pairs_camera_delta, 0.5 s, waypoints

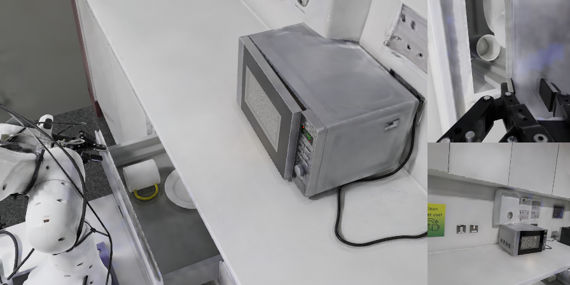R -348 34 1643, 83 15 54, -46 74 49, 36. Camera 1080, 0 -72 -69

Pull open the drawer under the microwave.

position x=-4 y=-17 z=-21 rotation rx=-0.2 ry=-0.2 rz=+0.5 grip=+1
